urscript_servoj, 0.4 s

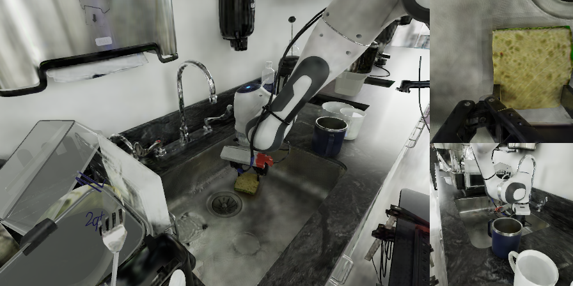R joints -7 46 2 -106 -13 151 82, 622 -64 -125, -1 -7 -100, 98 20 -2, 68. Camera 310 518 441, 53 -66 -53, -80 -60 -4
servoj([-0.1245, 0.8000, 0.0290, -1.8432, -0.2194, 2.6334, 1.4361])
rq_move(58)

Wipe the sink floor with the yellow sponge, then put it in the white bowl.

servoj([-0.2088, 0.8342, 0.0415, -1.8100, -0.2160, 2.6383, 1.3366])
rq_move(171)
